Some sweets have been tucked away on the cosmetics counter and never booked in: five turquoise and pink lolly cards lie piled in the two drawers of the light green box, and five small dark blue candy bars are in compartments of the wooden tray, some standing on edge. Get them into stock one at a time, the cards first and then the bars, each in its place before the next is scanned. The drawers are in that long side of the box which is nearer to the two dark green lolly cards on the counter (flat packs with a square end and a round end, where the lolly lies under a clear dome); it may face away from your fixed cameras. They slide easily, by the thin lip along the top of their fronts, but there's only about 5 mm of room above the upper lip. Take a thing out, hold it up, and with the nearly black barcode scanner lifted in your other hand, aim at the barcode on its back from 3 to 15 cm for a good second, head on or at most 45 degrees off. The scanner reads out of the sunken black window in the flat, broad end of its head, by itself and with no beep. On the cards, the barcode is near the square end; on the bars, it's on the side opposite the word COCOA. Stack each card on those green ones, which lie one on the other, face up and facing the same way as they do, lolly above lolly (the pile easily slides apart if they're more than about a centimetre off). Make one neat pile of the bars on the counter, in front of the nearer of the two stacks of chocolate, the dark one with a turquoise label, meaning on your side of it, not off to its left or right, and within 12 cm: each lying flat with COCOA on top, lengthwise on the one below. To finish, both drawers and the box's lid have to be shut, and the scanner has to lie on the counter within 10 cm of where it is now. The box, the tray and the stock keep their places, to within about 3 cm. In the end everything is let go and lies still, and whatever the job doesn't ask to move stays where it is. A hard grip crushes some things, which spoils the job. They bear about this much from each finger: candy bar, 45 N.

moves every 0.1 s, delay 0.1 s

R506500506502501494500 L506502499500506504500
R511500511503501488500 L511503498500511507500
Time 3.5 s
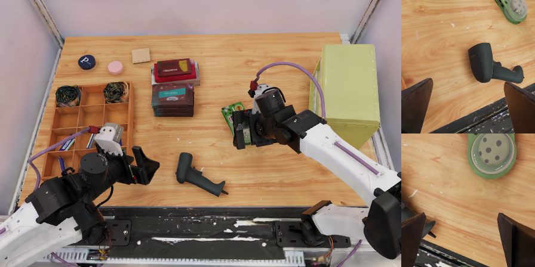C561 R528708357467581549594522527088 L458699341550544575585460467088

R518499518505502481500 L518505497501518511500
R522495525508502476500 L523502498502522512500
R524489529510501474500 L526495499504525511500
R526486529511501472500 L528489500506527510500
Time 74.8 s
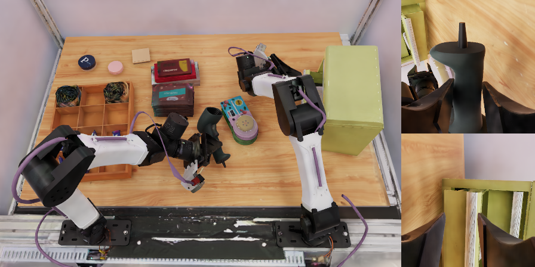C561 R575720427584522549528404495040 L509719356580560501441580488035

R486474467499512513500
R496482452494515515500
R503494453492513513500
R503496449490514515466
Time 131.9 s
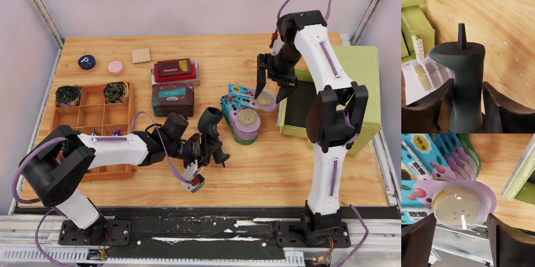C561 R540698385471596498595528487062 L509719356580560501441580488035

R486486494498512505490
R487487493498511504490
R487487493498511504490
R487486494499509504490
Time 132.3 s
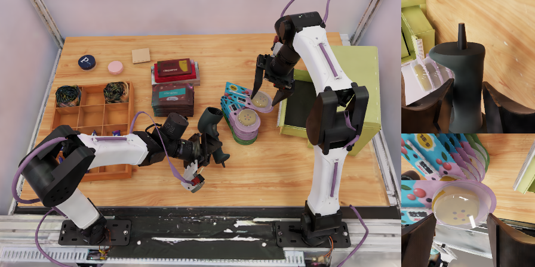C561 R538697384470595497593528477062 L509719356580560501441580488035

R490487496500507504490
R492488498501504504490
R494488499502503503490
R495489499502502503490
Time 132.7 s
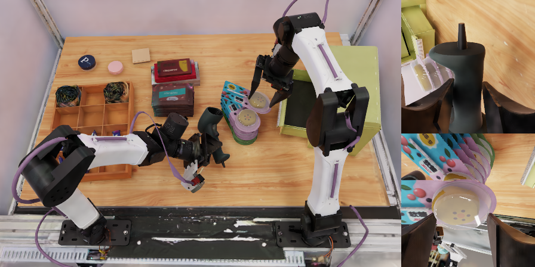C561 R536697384469595497591529471062 L509719356580560501441580488035

R495489498502501503490
R495489498502501503490
R496489498502500503490
R497492499
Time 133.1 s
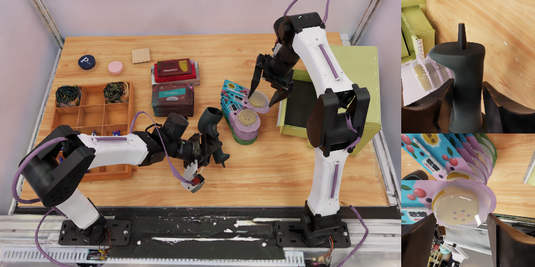C561 R536695383468595499591530471062 L509719356580560501441580488035

R498497500
hold
hold
hold
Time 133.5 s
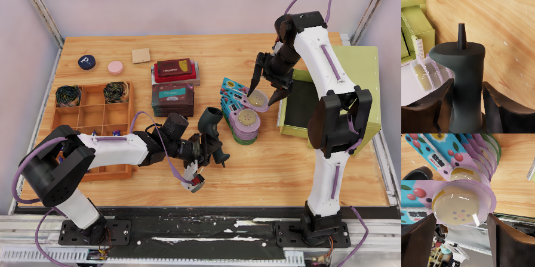C561 R535694383466594500590532471062 L509719356580560501441580488035

hold
hold
hold
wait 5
R500502499
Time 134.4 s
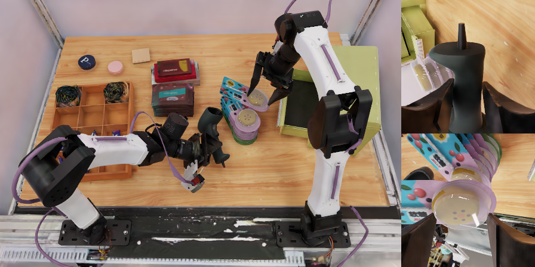C561 R535693383466594500590532471062 L509719356580560501441580488035

R500502499
R500502499
R501502499
R501502499499506497490
R500503499498513494490
R500503498498520491490
R501504498498525489490
R502501498499528488490 L498498498496494501490
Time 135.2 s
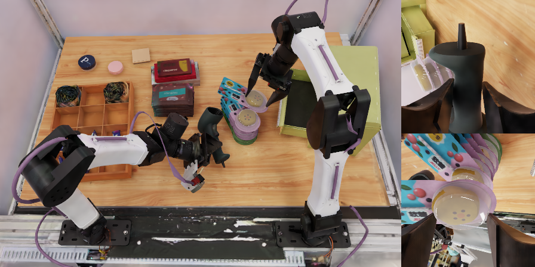C561 R533696382471596498588525459062 L509719356580560501441580488035

R503496500502530487490 L497495496493489502490
R502494499503531487490 L494492494490482503490
R502495498503532486490 L491488492488477503490
R501498497503532486490 L489487491487474503490
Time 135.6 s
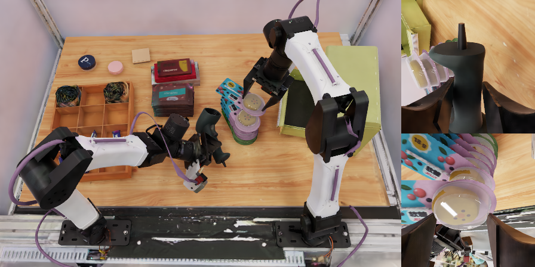C561 R532696381482598501577515438062 L509717355579561505442578476035

R501500497503532485490 L485491493485472503490
R501501496502532485490 L482498494484471504490
R501500495503532485490 L480501496483470504490
R502502493502532485490 L481501497483470504490
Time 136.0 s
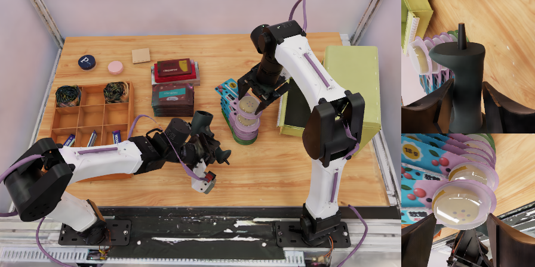C561 R528698381494600503560506421062 L507714353576563515449573454035

R504504491501531485490 L482499499484470503490
R507510492501524488490 L484497501485470502490
R511516494501518490490 L487493503486470501490
R514513496501511492490 L490489506487470501490
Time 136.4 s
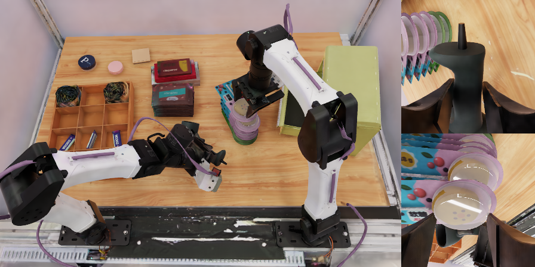C561 R526702379504600501542499409062 L502717351568570522460561431035

R512505500504507495490 L492487507487470500490
R509497504506504496490 L491489507487470501490
R509497503506503497490 L490494506487470502490
R509501502505503497490 L489500504486470504490
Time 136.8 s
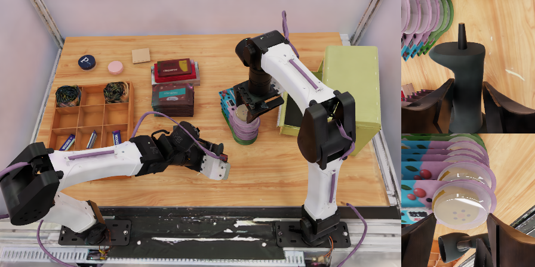C561 R527704378506600500538497408062 L501713353563572529480552417035

R509506502505502497490 L489504504485470505490
R508504502504502497490 L488507503485470505490
R506501503504501498490 L487507503485470505490
R505499504504501498490 L487506502486470505490
